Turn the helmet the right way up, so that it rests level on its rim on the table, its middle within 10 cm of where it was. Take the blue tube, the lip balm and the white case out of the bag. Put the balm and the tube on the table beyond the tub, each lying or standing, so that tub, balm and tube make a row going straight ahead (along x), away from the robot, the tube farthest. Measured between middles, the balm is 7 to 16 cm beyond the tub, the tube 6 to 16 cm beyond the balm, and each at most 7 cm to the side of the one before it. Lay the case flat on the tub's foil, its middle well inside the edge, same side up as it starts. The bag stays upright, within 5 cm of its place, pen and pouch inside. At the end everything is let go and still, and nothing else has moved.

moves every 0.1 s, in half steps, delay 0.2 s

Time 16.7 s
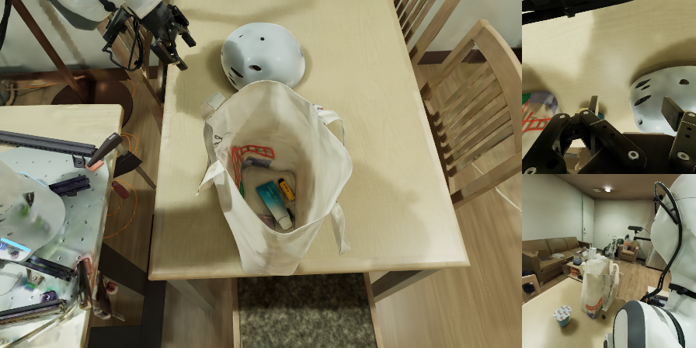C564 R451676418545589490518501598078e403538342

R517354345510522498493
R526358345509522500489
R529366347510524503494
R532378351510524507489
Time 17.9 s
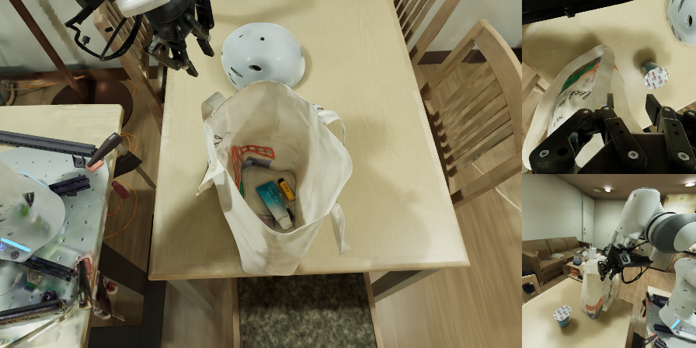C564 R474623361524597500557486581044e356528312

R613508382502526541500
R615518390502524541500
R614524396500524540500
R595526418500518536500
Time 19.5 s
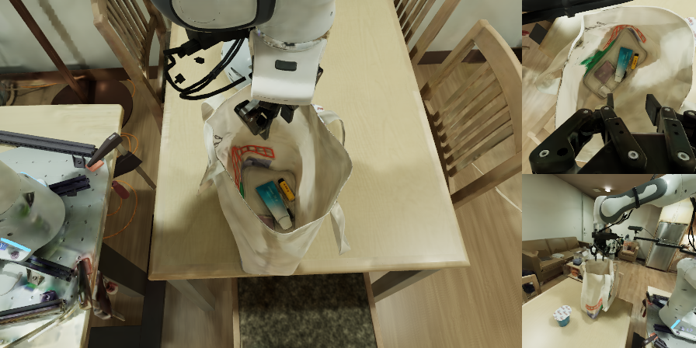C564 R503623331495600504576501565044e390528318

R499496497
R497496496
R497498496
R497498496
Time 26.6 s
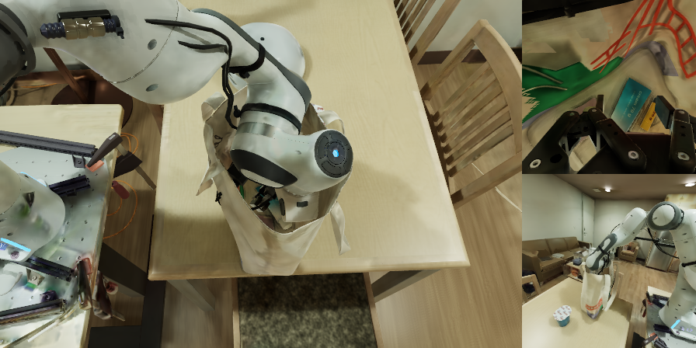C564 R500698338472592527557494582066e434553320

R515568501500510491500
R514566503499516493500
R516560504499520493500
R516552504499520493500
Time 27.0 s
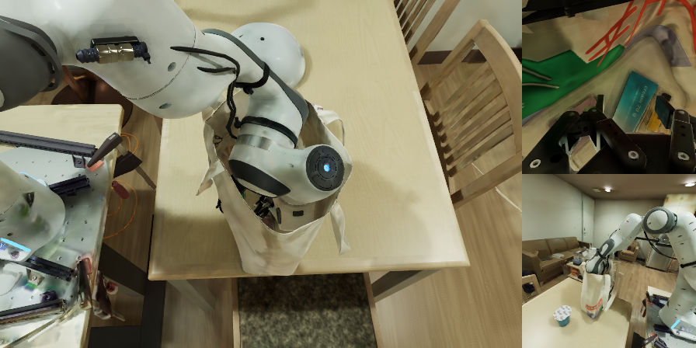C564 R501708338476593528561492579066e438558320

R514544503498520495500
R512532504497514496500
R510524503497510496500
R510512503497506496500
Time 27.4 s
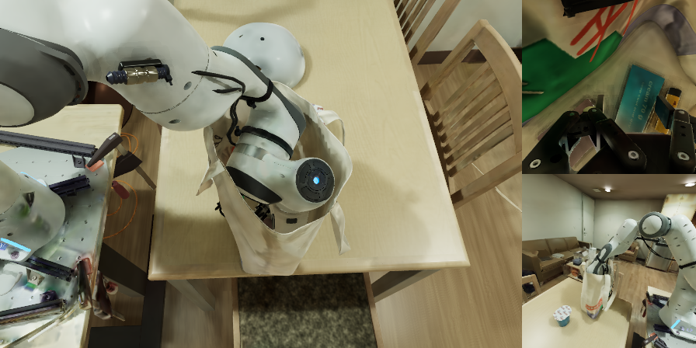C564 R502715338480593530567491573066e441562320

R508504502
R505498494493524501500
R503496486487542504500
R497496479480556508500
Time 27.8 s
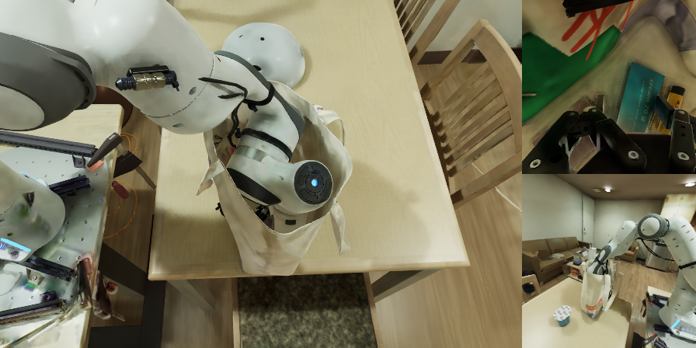C564 R503716338481594530570491571066e442563320

R491496473477562511500
R488496479481546506460
R487496485485528504460
R486498484488516501460
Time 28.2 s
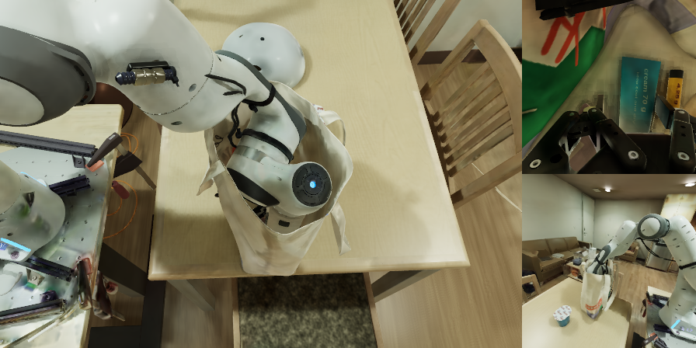C564 R504716337484595528586499551062e441562322

R484502483491510500460
R481506484491506500460
R479508483491504500464
R480508486493502501464
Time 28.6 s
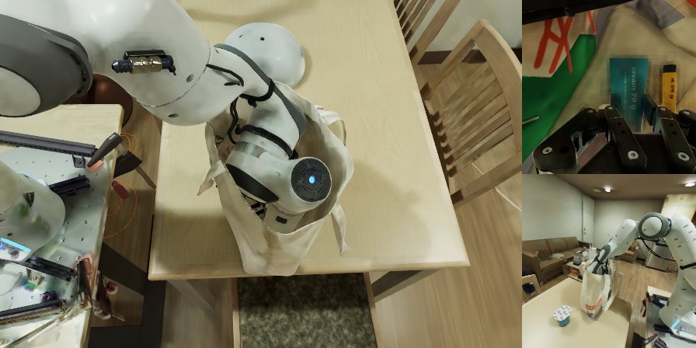C564 R505715336485595528589500546036e441561323

R483508489496500500464
R484508492
R487508494
R489508495
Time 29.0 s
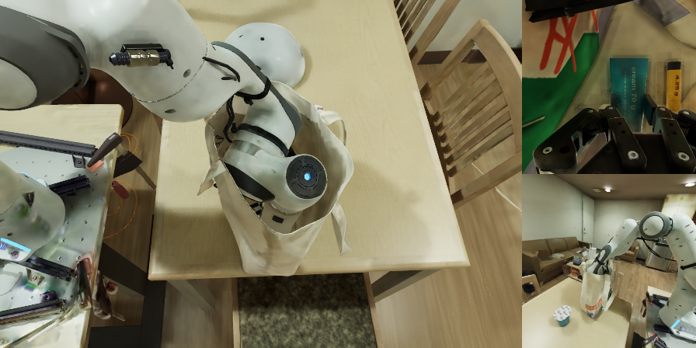C564 R504715335486596525589501545036e440561324

R488508496
R490508497
R490508497
R490508497
R490508497
R490508497
R490508497
R492508498
R492508498
R492508498
R492508498
R492508498
R492508498
R492508498
R490492488496482504490
R487476480493466505490
R485456477492454507490
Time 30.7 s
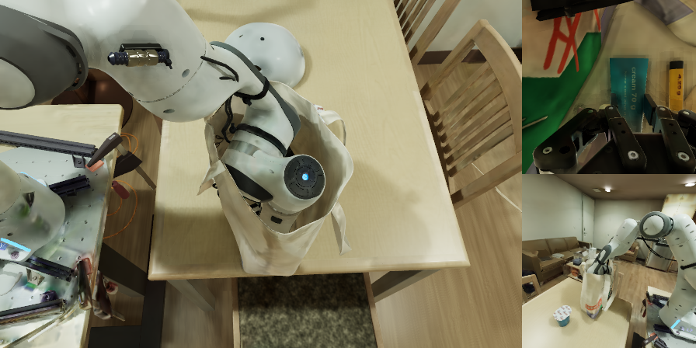C564 R504715335486596525589501545035e440560324

R487436480494450508490
R497420492498456508490
R506408501502462505490
R511420505503472504490
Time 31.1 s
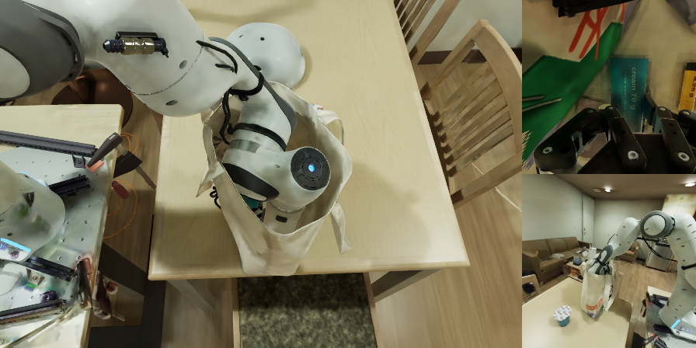C564 R500712331479596516579507561035e438559326

R511440505504480502490
R509458504504486502490
R507470504502490501490
R505472503502490501490
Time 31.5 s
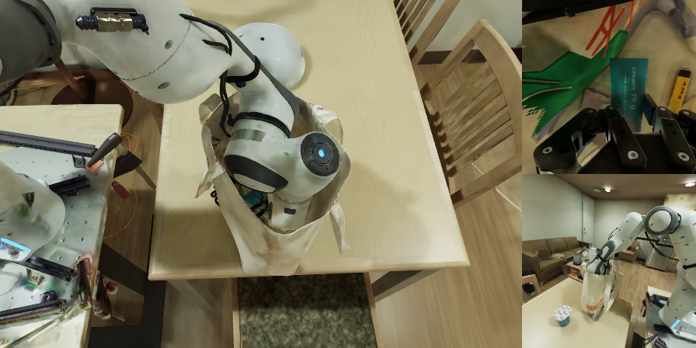C564 R501706331477596515573507567035e436555326

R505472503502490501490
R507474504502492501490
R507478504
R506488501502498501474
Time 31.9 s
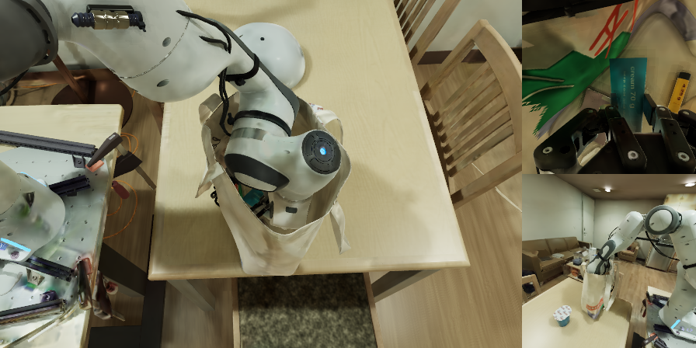C564 R501704331476596514571507570026e435555326

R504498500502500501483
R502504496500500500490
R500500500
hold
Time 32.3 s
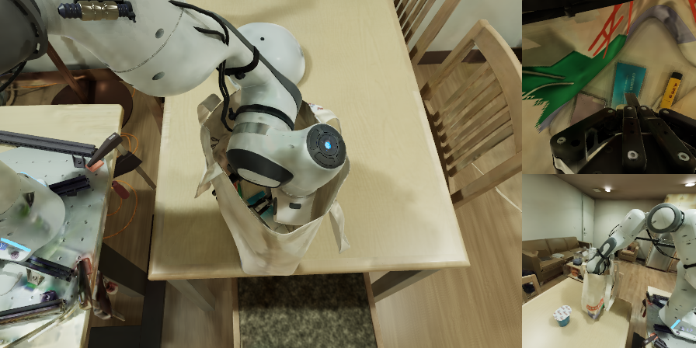C564 R501701332476596515570507571000e434553326

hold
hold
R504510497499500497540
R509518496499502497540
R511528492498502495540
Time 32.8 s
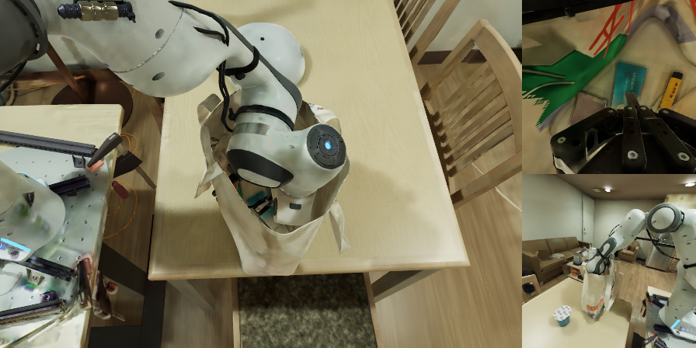C564 R501701332476596514570507571002e434554326

R513536488497502492537
R515546487497502492528
R515550487498502490520
R515552487498502490511
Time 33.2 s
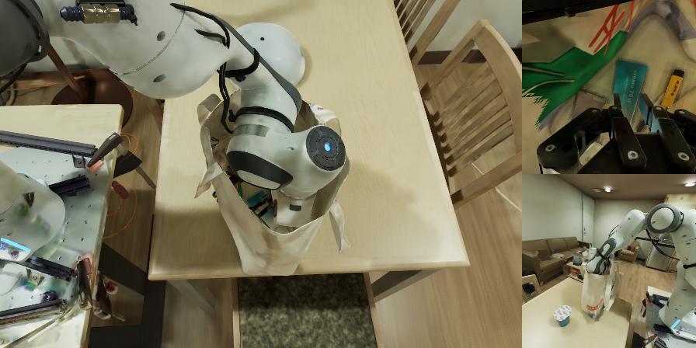C564 R502703330477596514570507571037e435554326

R516552490498502490500
R513540496500504491500
R513530502499504493500
R512522504501504494500
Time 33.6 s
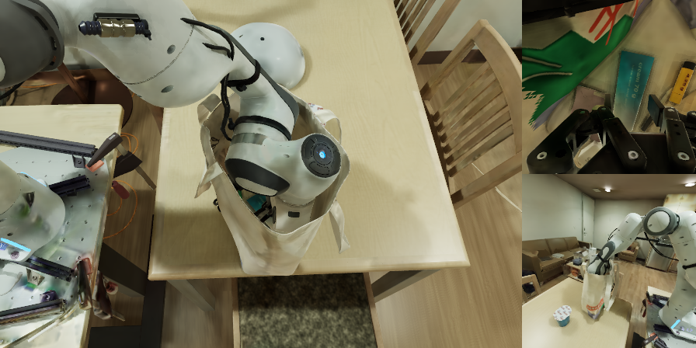C564 R503708328479597512570506571049e437557326

R513516506501504494500
R512516508503502495500
R510516507503502495500
R507514508
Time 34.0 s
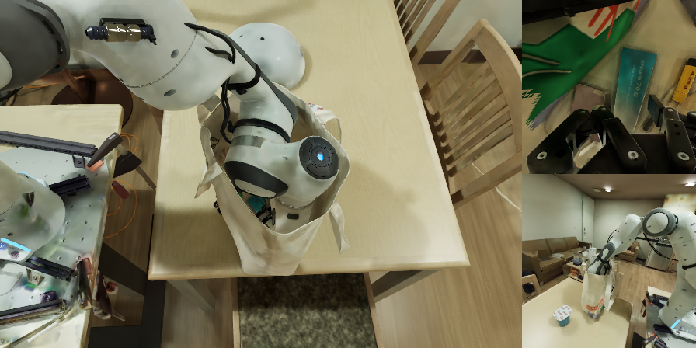C564 R503709328480597511571506571049e437558326

R504512504
R504506502
hold
hold
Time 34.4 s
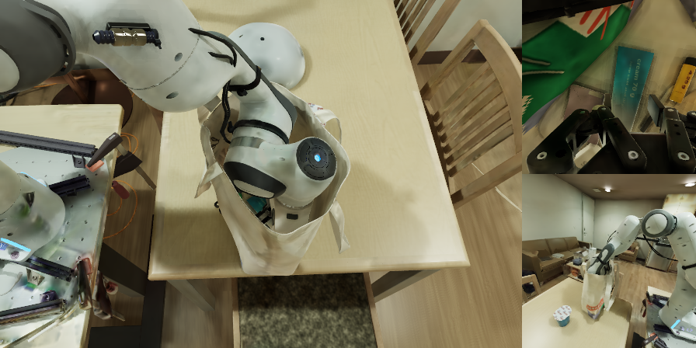C564 R504711328482598512571504570049e438558326

hold
hold
hold
hold
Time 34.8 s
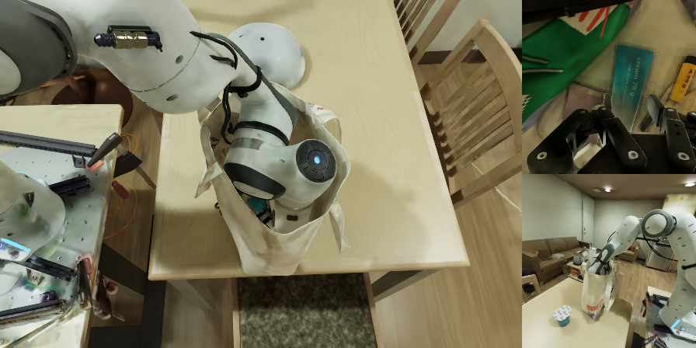C564 R504711328483598513571504570049e438559326

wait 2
R498508499500502500500
R496516498501504498500
R496522498502504496500
R497528496503504495500
R496532496503504495500
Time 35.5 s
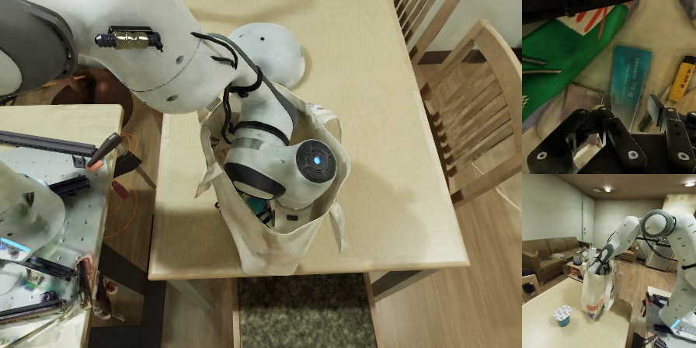C564 R505712329483598514572503569049e439559325

R494532495501506494500
R493524496500504496500
R492516498
R492506498
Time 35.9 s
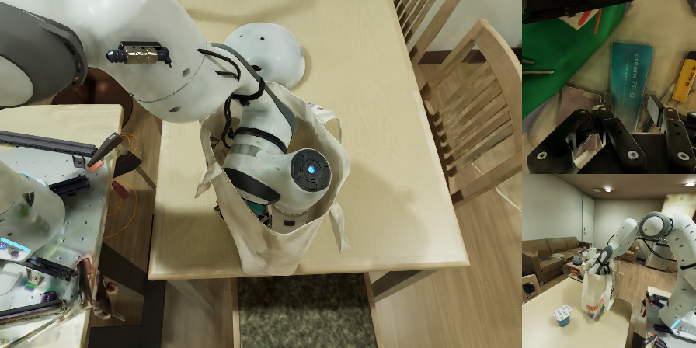C564 R505716328486598516574500567049e440561324

R494502499
R495500497
R492500498
R494500499
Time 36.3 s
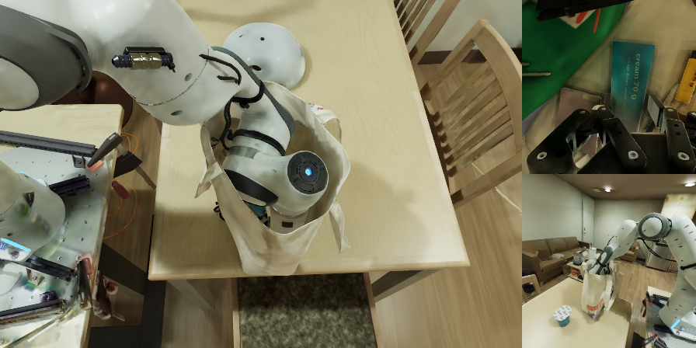C564 R505717328486598515574500567049e440562324

R496498500
R498496499
R498496499
R498496499
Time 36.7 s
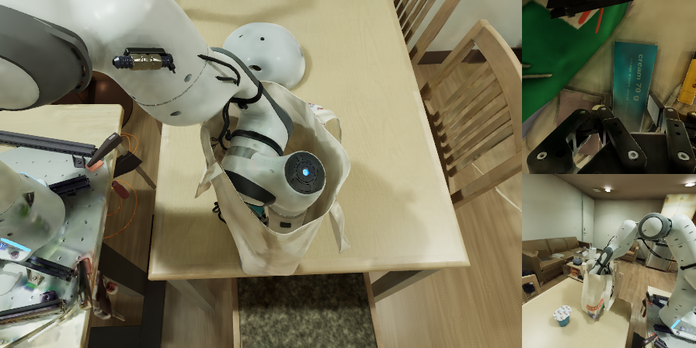C564 R504717328487598515574500567049e440561324

R498496499
R498496499
R498496499
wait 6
R499500502500500500460
R499500502500500500460
R499500502500500500460
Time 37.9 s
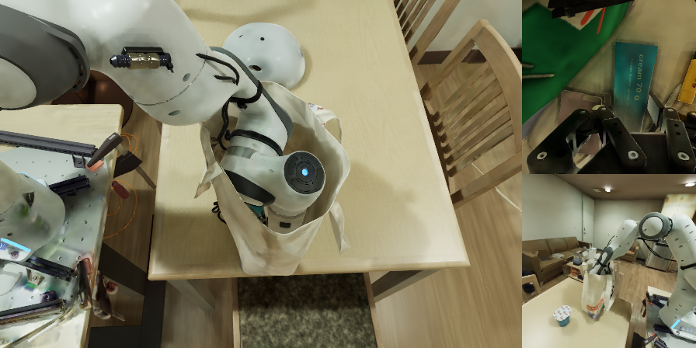C564 R504717328487598515574500567046e440561324

R500500500500500500462
R500500500500500500462
R500500500500500500462
hold
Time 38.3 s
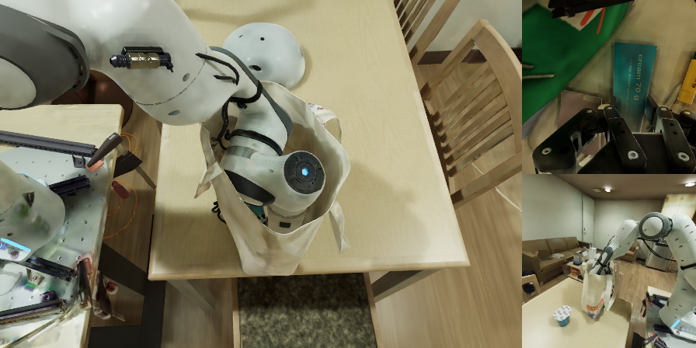C564 R504717328487598515574500567038e440561324

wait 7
R497478501499492506490
R493454501496486512490
R486426506497482514490
R483406507495482515490
R486394511497486514490
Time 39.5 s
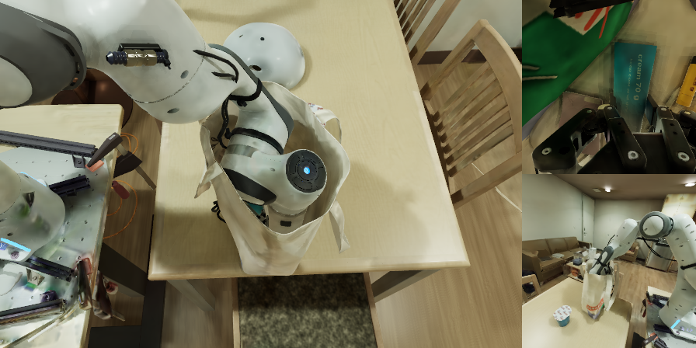C564 R503713329483597515571501570038e438559324

R483394512500490513490
R484398510502494514490
R484402505502496514490
R487408500500498513490
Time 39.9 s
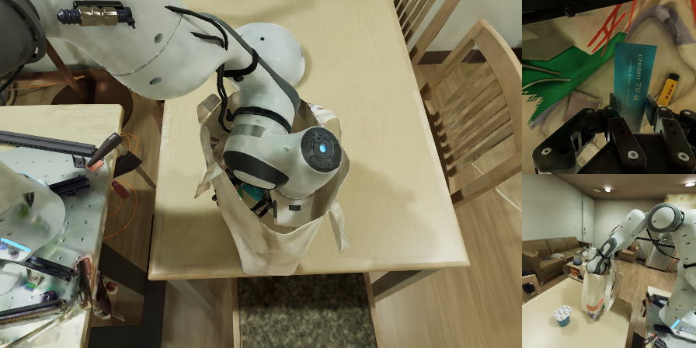C564 R502698333478596518567502575038e432552324

R490410497500500513490
R494414495498500513490
R496416494498502513490
R498416490496504512490
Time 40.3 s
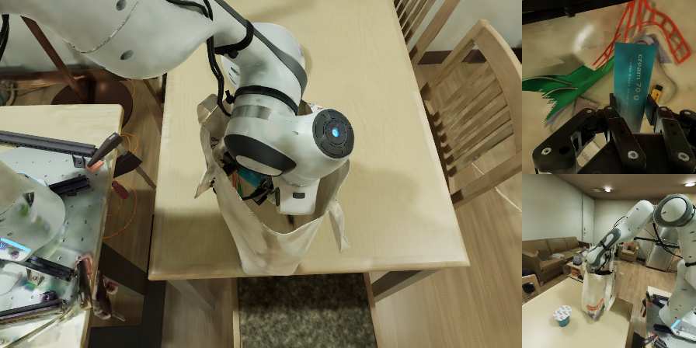C564 R500685336473594522565501576038e426546323

R499416488496504509490
R498416486494506508490
R495416484495508506490
R494412481496508504490
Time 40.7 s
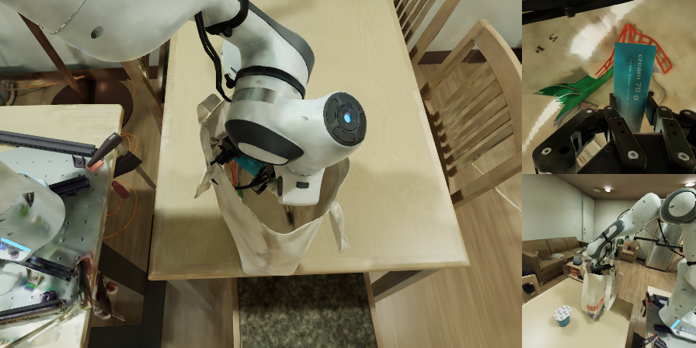C564 R499674337471592524566501575038e421542322

R493406479496510504490
R492398476496510503490
R490392475495512502490
R491380473496512500490
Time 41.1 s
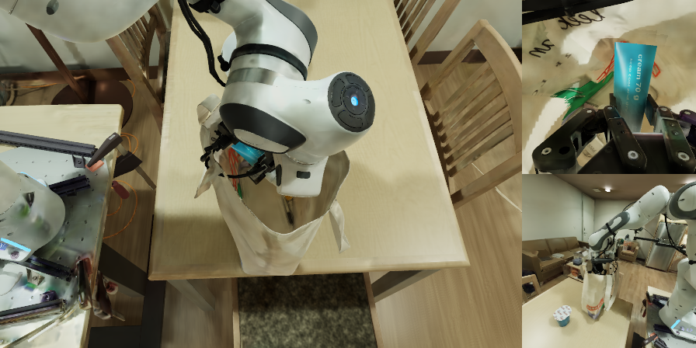C564 R499661337472592527568499573038e415537320

R491372473496514500490
R496360471495514497490
R501352471495514497490
R526354484495516497490
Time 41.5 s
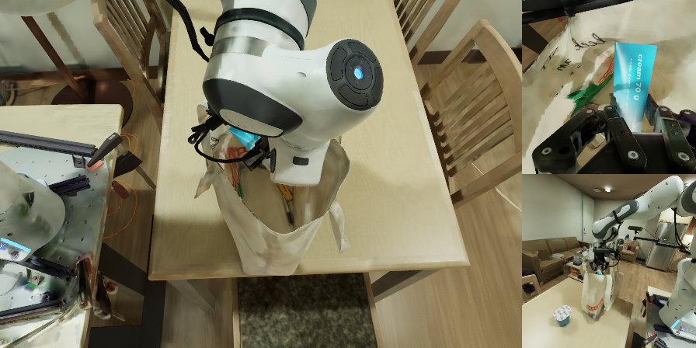C564 R498644335475592531572496570038e405533318

R547358495495518497490
R588388521496524500490
R619416544497528501490
R645456568498532504490
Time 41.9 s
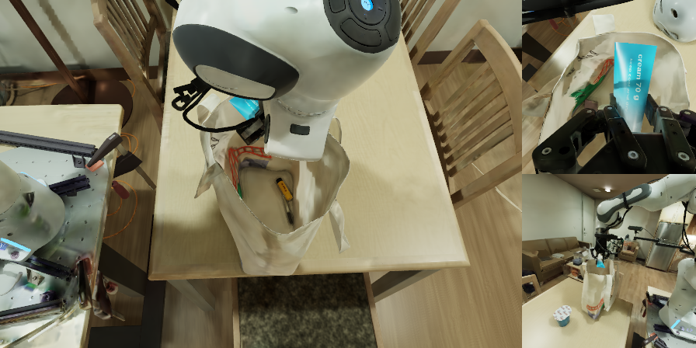C564 R502622336482592534576491564038e400530317

R662490583500532504490
R666530592497534505490
R668558593497536505490
R662586592495540502490
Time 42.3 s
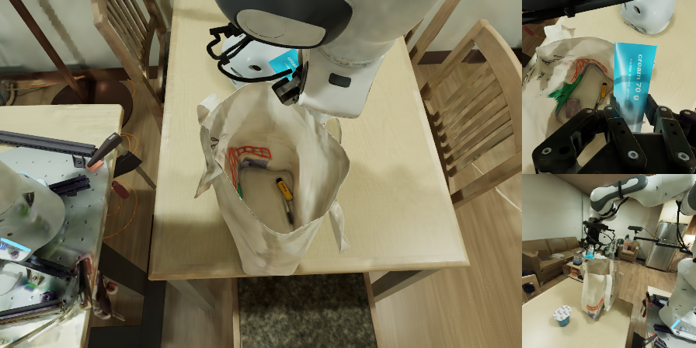C564 R519615347489592538584488553038e408534319

R656600591493540501490
R644614588492542498490
R633622587490542497490
R622632583490544497490
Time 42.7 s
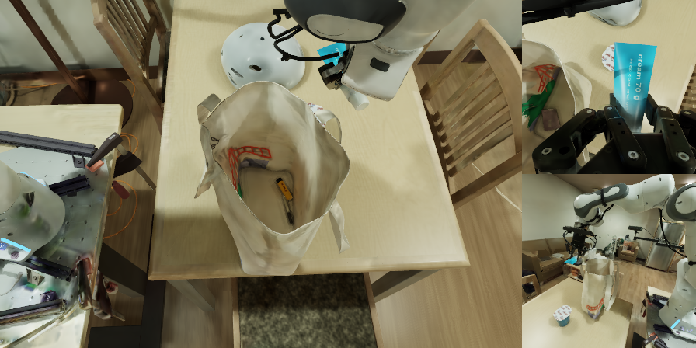C564 R538627360497592538592488537038e422543325

R614638581489546495490
R605646577487546494490
R597652575487546494490
R589658569486548493490
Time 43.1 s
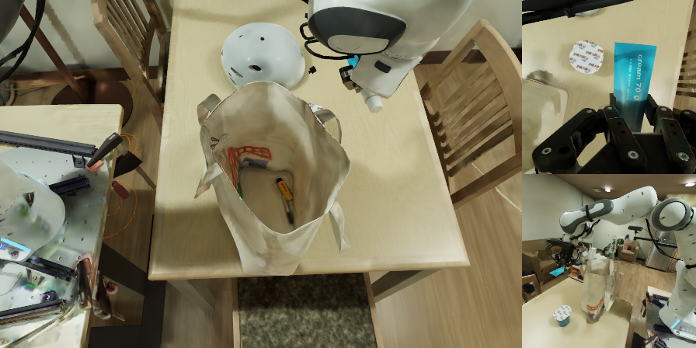C564 R552646372507594534597486518038e432554332

R585662563483548489490
R577666556481550488490
R572670552479550487490
R564674546479550485490
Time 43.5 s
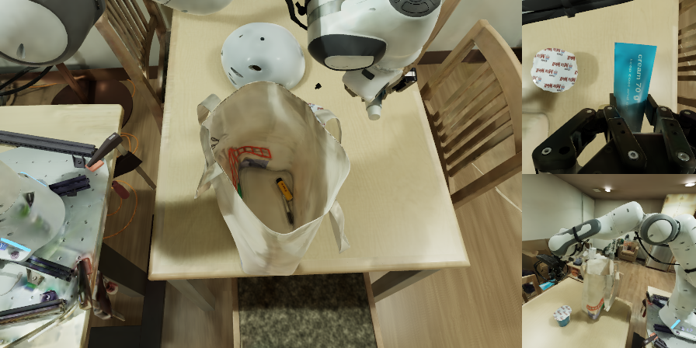C564 R561668381517595527599483496038e439567341

R560678541477550484490
R555674537478548482490
R552670535479544480490
R547642530481536479490
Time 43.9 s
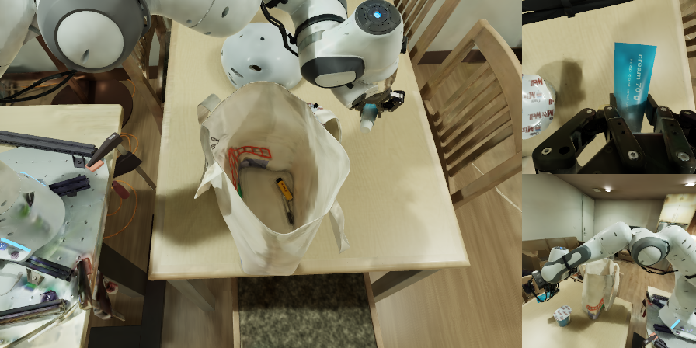C564 R566693386526596513594478472038e443585351

R544616529485528481490
R536582527488518483490
R532556525491512487490
R527534522492506489490
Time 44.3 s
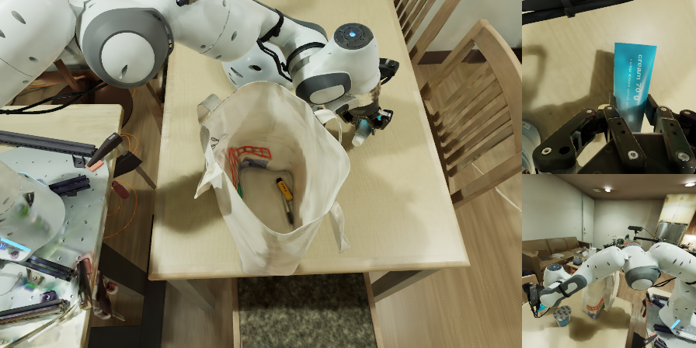C564 R569711387533594502586471458038e444602357

R521520520493502492490
R513514518494500495490
R509512518493500496490
R505512516493500496490
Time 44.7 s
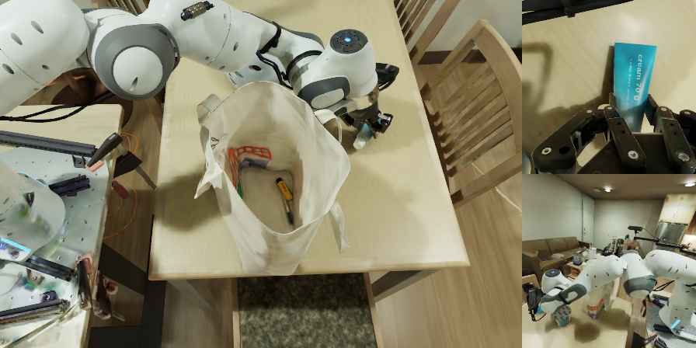C564 R572714388536593500584468456038e444609357

R502514514493498496490
R501512516495498497490
R503506517
R504498515
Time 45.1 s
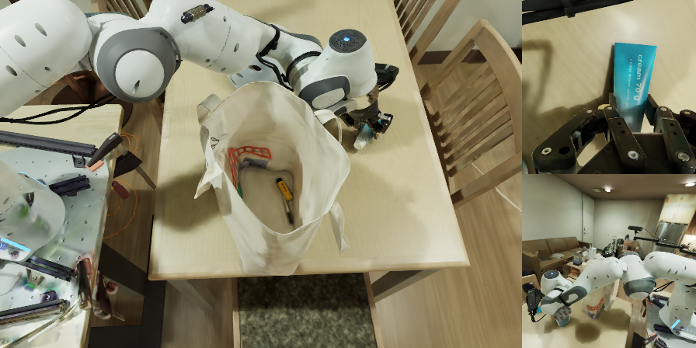C564 R572716388537593498583466456038e444611357

R501500507
hold
hold
hold
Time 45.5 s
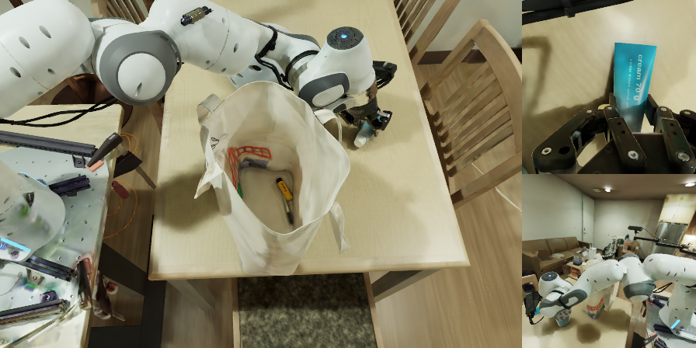C564 R572716391538592498583465457038e444613357

hold
R499500497501500503522
R499500497501500503522
R499500497502500501522
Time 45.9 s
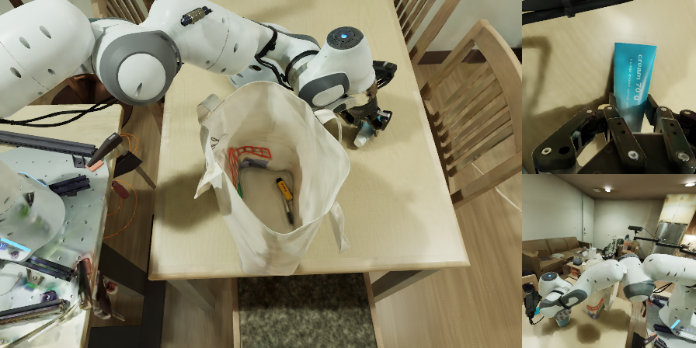C564 R572716391538592498583465457038e444614357

R498500499500500500516
R497500501500500500507
hold
hold
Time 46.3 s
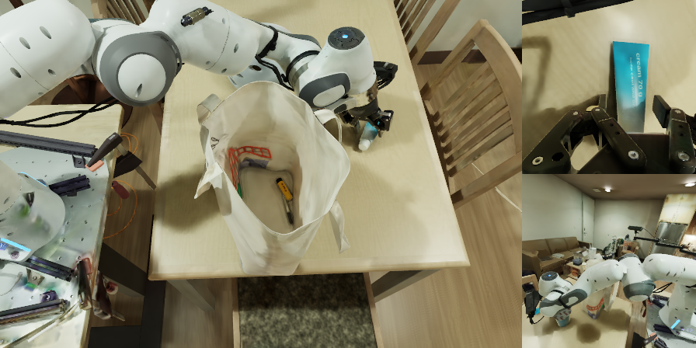C564 R573716390538593498583465457060e444614357

hold
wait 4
R495482502
R490464502
R487426500504494502500
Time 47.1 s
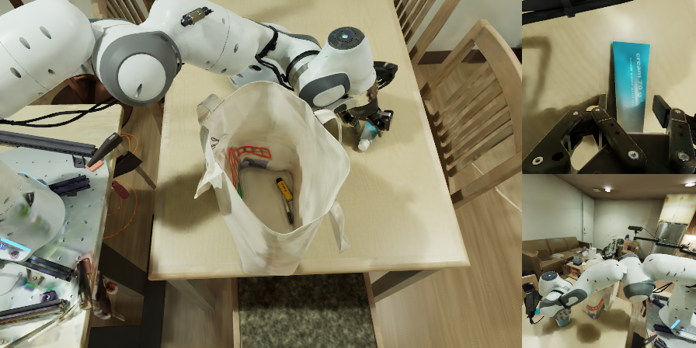C564 R572716390538593498583465457060e444612358

R487388496506490501500
R487350489513476502500
R483328485518464504500
R475318479522456504500
